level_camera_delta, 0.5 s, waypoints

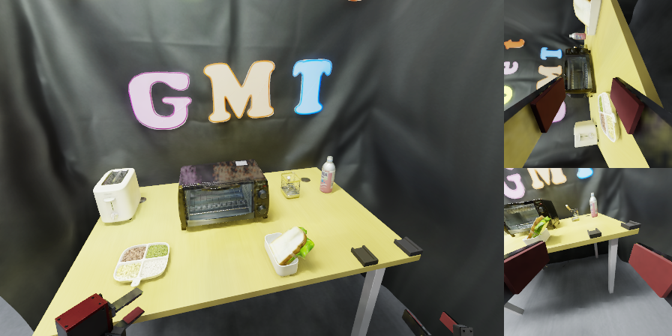R 397 546 359, -10 17 98, 98 18 7, 92. L -284 531 392, 49 15 86, -8 99 -13, 51. Base. Camera 640, 0 41 91, 100 1 0

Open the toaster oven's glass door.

R500500500500500500499 L500500500500500500499 B521486517
